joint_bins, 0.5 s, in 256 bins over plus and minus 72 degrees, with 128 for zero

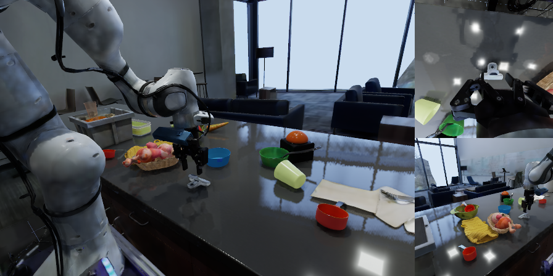R joints 2 -19 -5 -162 -1 144 -6, 362 -17 67, 1 0 -100, -6 100 0, 61. Camera -110 -521 436, 70 62 -34, 64 -76 -7

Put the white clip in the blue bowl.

129 138 128 127 129 139 128 184
